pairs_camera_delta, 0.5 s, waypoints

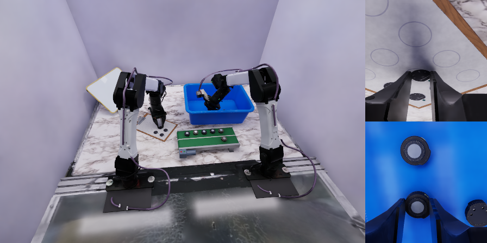R 161 -49 1052, -55 63 55, 1 -66 75, 28. L -131 20 994, 0 73 69, 94 -24 25, 22. Camera 710, 0 -73 -68

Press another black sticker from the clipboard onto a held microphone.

R: position x=-9 y=-48 z=-54 rotation rx=-10.7 ry=-1.0 rz=+14.7 grip=-13 | L: position x=+9 y=-47 z=-56 rotation rx=+11.2 ry=+14.2 rz=+3.6 grip=-10
